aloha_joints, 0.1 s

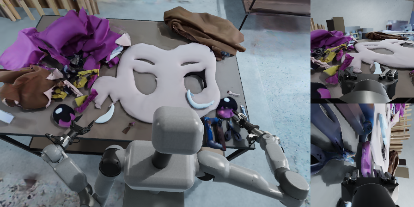R joints 3 -20 -71 93 -23 35 20, 425 -515 28, 81 40 -43, 38 21 90, 49. L joints 93 -70 -103 -117 -24 30 77, 289 457 119, 90 -36 -25, -37 -93 2, 89. Camera -178 27 1196, 49 1 -87, 5 -100 2
[1.622, -1.224, -1.798, -2.036, -0.426, 0.522, 1.348, 1.00, 0.053, -0.355, -1.244, 1.624, -0.410, 0.614, 0.343, 0.54]

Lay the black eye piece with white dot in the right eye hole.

[1.622, -1.224, -1.798, -2.036, -0.426, 0.522, 1.348, 1.00, 0.052, -0.343, -1.240, 1.629, -0.400, 0.606, 0.334, 0.55]
